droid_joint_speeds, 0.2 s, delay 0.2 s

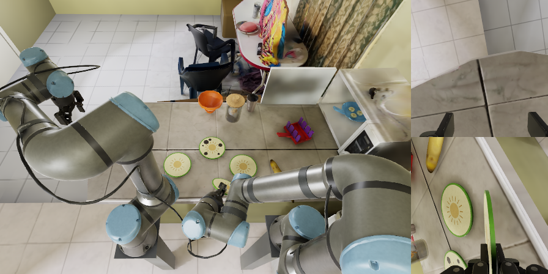R joints 159 -89 143 -134 -136 196, 162 -42 87, 60 -38 -70, -58 38 -72, 10. L joints -42 -92 -102 -78 90 -33, 430 581 242, 0 0 -100, 99 -17 0, 79. Camera -191 47 997, 57 -2 -82, -1 -100 1

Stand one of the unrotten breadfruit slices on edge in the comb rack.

[-0.34, -0.15, -0.14, 0.19, 0.34, 0.01, 0.89, 0.00, 0.00, 0.00, 0.00, 0.00, 0.00, 0.09]
